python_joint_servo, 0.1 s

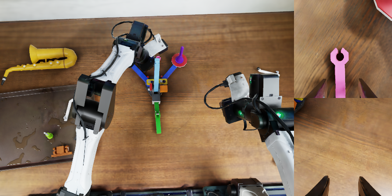R joints -1 64 51 -49 -8 -13, 274 -226 173, 47 14 -87, 27 -96 0, 32. L joints -21 145 118 -38 18 36, 523 -5 18, 26 -43 -87, -86 -51 0, 33. Camera 27 35 890, 36 -1 -93, -4 -100 0
right.servo_j([-0.016, 1.109, 0.893, -0.858, -0.142, -0.222])
right.gripper.move(0.032)
left.servo_j([-0.373, 2.533, 2.068, -0.668, 0.315, 0.622])
left.gripper.move(0.033)

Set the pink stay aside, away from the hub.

left.servo_j([-0.373, 2.536, 2.072, -0.665, 0.304, 0.608])
left.gripper.move(0.034)
